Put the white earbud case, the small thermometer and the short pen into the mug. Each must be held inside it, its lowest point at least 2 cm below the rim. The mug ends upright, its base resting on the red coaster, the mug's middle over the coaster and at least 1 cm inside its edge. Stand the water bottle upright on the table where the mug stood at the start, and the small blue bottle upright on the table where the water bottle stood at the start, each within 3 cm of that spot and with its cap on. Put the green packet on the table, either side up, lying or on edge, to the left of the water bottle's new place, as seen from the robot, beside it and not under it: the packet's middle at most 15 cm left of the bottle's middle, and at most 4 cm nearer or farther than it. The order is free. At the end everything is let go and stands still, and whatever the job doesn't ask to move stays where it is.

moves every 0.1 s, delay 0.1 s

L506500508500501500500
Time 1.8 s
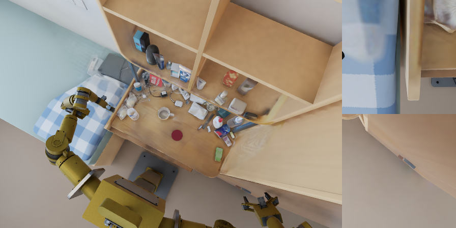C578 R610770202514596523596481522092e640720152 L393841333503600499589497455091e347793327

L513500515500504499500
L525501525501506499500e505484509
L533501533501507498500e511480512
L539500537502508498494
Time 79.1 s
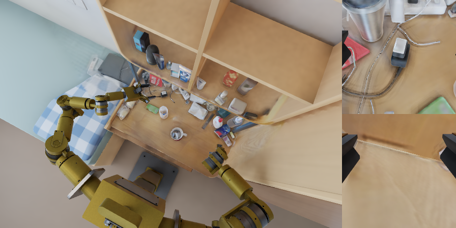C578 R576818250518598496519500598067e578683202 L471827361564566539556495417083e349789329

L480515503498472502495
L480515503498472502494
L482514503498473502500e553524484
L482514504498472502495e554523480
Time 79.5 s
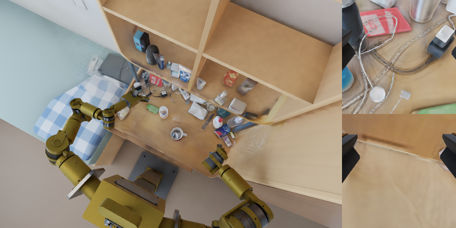C578 R576818250518598496519500598067e578683202 L458834365535569563589496455076e368798324

L483516502497471501500
L482515503498472502495
L481514505498472502500
L483513505498473502500
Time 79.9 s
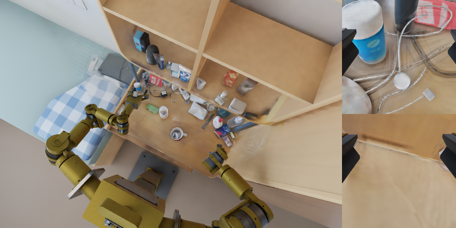C578 R576818250518598496519500598067e578683202 L449840368507572569600497493072e384802318

L483511505499475502500
L488508504499481501500
L493506502499487501500
L497502501500494501500
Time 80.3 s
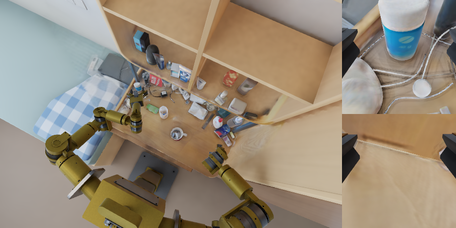C578 R576818250518598496519500598067e578683202 L442844370484573567597500523071e395801314

hold
hold
hold
L501507505
L502514510
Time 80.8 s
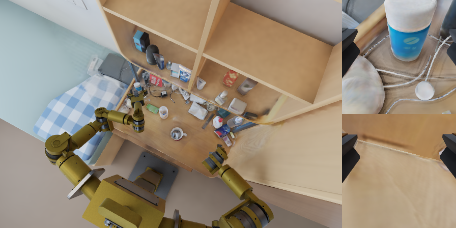C578 R576818250518598496519500598067e578683202 L443845371485573567597499523071e396801314

L500519513
L498521515
L496520515
L495519514
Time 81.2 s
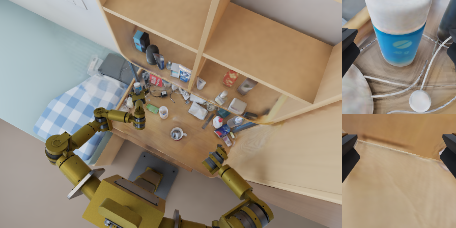C578 R576818250518598496519500598067e578683202 L443853377485573567597499523071e393802314

L495518512
L495517511
L496513509
L496508506
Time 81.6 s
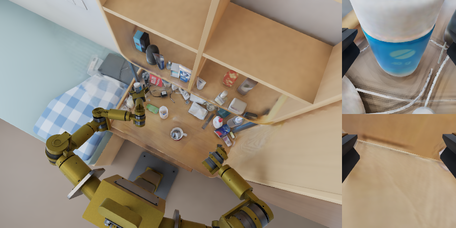C578 R576818250518598496519500598067e578683202 L442859380485573567597500523071e391803314

L498504503500500500460
L499501501500500500460
L499500500500500500460
L500500500500500500473
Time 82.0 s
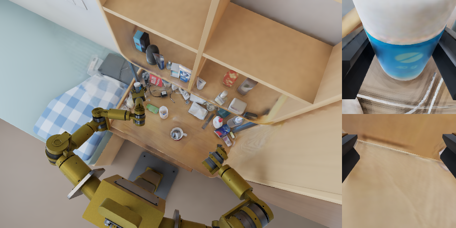C578 R576818250518598496519500598067e578683202 L442860381484573567597500523045e391804314

L500500501500500500474
L500501500500500500474
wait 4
L500489500
L500478500
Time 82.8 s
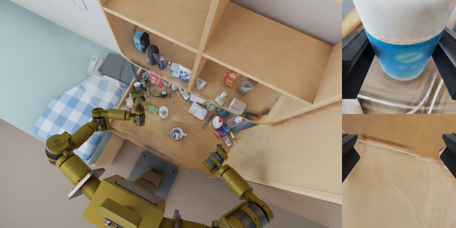C578 R576818250518598496519500598067e578683202 L441858381484573567597500523045e390802316

L503463499500505500490
L504454496500510499490
L506468492500520499490
L507485488501529499490
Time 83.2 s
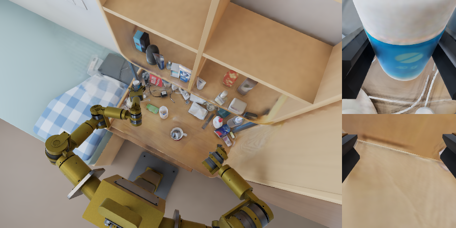C578 R576818250518598496519500598067e578683202 L444844379496573568600500506045e384800319

L502494487501531500490
L500496486500530501490
L500495487500530500490
L500494488500530500490
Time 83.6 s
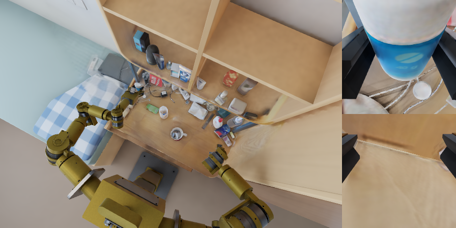C578 R576818250518598496519500598067e578683202 L449841372529573562591500458045e362800323

L498494488500529500490
L499494488501529500490e441487497
L498494489501529501490e447484495
L499495489500529500490
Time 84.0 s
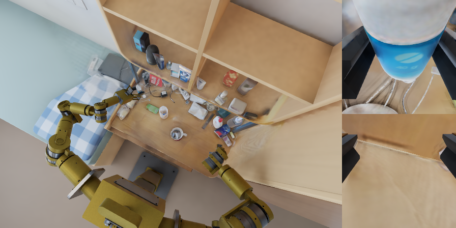C578 R576818250518598496519500598067e578683202 L452839363556573539556500417045e337793323

L500493491500528500490
L499493491500528500490
L503490491500529499490
L503489492500528500490
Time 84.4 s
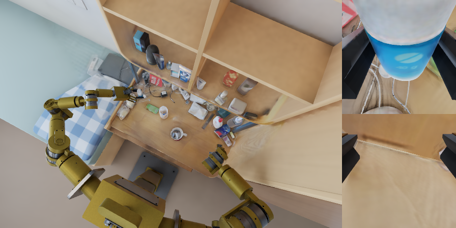C578 R576818250518598496519500598067e578683202 L452838356567574509513501401045e329785325

L504489489500528499490
L506489485499529498490
L497501472499527499490e522505507
L489510461500525499490
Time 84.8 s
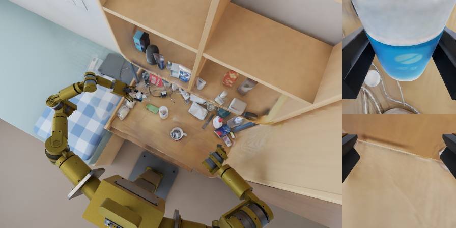C578 R576818250518598496519500598067e578683202 L452837349566574484476501403045e332783327

L478523454499517500490
L472529455499509500490
L468534458499506501490
L469535461499504501490
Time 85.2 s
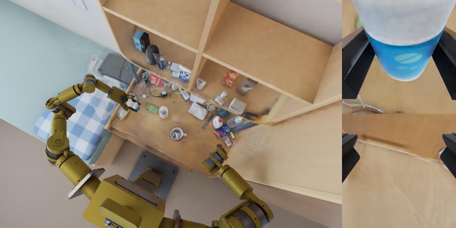C578 R576818250518598496519500598067e578683202 L443847330562573471457501410045e328786323

L480531476
L489528489
L497515496
L499505497
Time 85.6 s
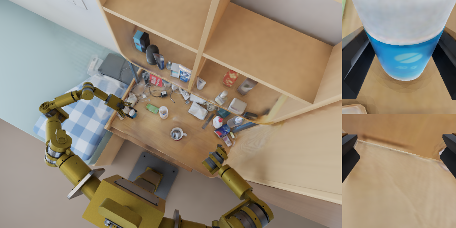C578 R576818250518598496519500598067e578683202 L437857323561573470456500410045e321788319

hold
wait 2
L499504500
L499508500
L499508499
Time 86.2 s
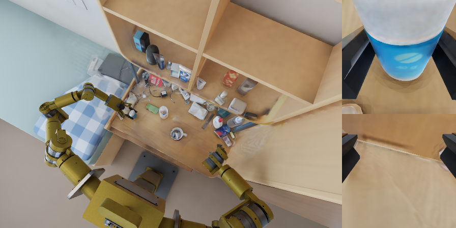C578 R576818250518598496519500598067e578683202 L437858323561573470456500410045e321788318

L499507499
L499504500
hold
L500500500500501500520
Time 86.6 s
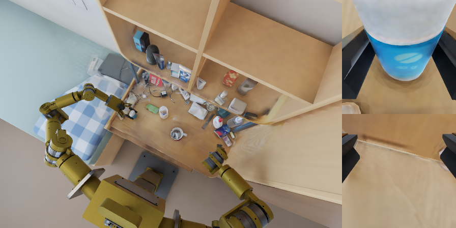C578 R576818250518598496519500598067e578683202 L437859323562573470456500410045e321789318

L500501500500501500520
L501500500500500500518
L500500500500500500505
hold
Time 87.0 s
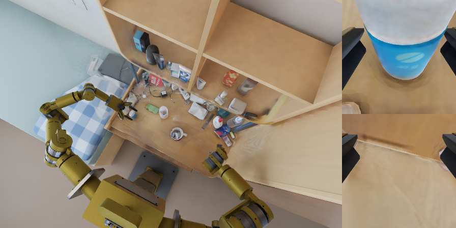C578 R576818250518598496519500598067e578683202 L437860323561573470455500410063e320788318

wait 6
L495493503
L489486506
L483476510500500500506
L479468512500500500506
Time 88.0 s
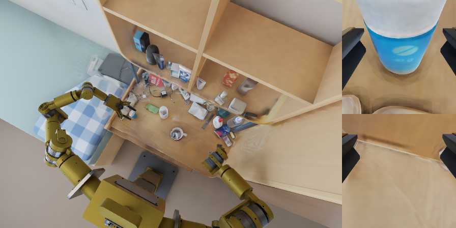C578 R576818250518598496519500598067e578683202 L433855324561573468454499411064e318786318

L478463515501499500512
L477460516501499500510
L482468513501499500510
L489477510501499500506
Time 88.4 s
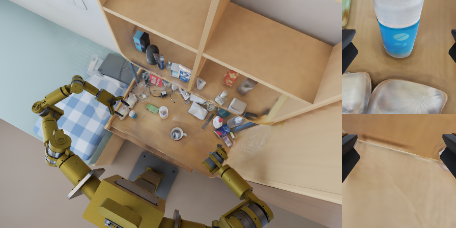C578 R576818250518598496519500598067e578683202 L424840329561573469455500411077e314780318

L494489505
L499497502
hold
hold
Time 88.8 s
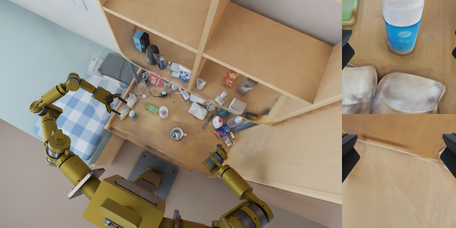C578 R576818250518598496519500598067e578683202 L423838330560574470455500411079e313778318

hold
hold
hold
hold
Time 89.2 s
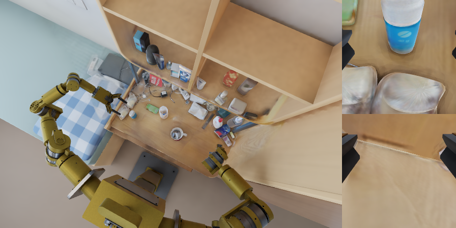C578 R576818250518598496519500598067e578683202 L423838330560574470455500411079e313778318

hold
hold
hold
hold
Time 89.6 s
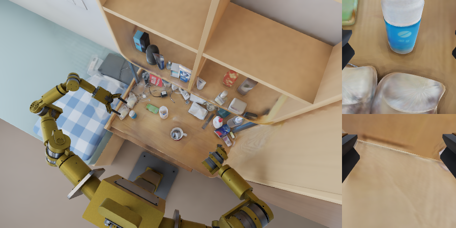C578 R576818250518598496519500598067e578683202 L423838330560574470455500411079e313778318

hold
hold
hold
